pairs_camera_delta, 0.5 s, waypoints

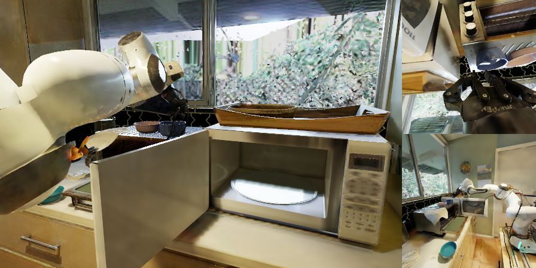R -84 -71 910, 30 54 79, -87 -18 45, 33. Camera 434, -1 -98 -18

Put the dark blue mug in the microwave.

position x=+15 y=+28 z=+39 rotation rx=-0.3 ry=+0.4 rz=-0.3 grip=+1
